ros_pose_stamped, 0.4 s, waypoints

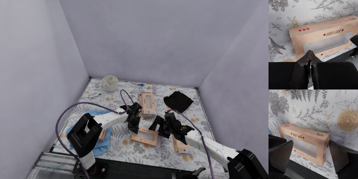R 255 -78 56, 43 43 -80, -13 -84 -52, 85. L 234 50 48, 4 -37 -93, -15 -92 36, 0. Camera -42 64 805, 66 4 -75, 10 -99 3
right_pose: {position: {x: 0.2550, y: -0.0776, z: 0.0557}, orientation: {x: -0.940, y: 0.120, z: -0.195, w: 0.253}}
right_gripper: {position: 0.0852}
left_pose: {position: {x: 0.2340, y: 0.0495, z: 0.0476}, orientation: {x: 0.979, y: -0.069, z: 0.034, w: 0.186}}
left_gripper: {position: 0.0000}

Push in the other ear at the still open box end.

right_pose: {position: {x: 0.2546, y: -0.0523, z: 0.0575}, orientation: {x: -0.936, y: 0.125, z: -0.207, w: 0.256}}
right_gripper: {position: 0.0844}
left_pose: {position: {x: 0.2335, y: 0.0570, z: 0.0375}, orientation: {x: 0.983, y: -0.069, z: 0.031, w: 0.165}}
